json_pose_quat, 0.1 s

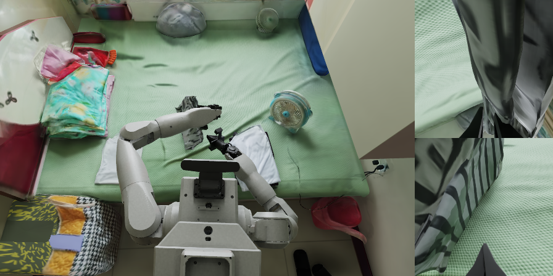R 583 19 118, 65 68 -34, 60 -73 -32, 0. L 700 81 220, 49 46 -74, -21 89 41, 10. Camera -122 6 1468, 46 1 -89, 5 -100 1
{"right": {"position": [0.583, 0.019, 0.118], "rotation": [0.315, -0.798, -0.186, -0.480], "gripper": 0.000}, "left": {"position": [0.700, 0.081, 0.220], "rotation": [0.271, -0.042, 0.933, 0.233], "gripper": 0.010}}

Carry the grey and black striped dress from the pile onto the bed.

{"right": {"position": [0.582, 0.020, 0.112], "rotation": [0.313, -0.798, -0.191, -0.478]}, "left": {"position": [0.699, 0.082, 0.213], "rotation": [0.266, -0.038, 0.933, 0.241], "gripper": 0.000}}
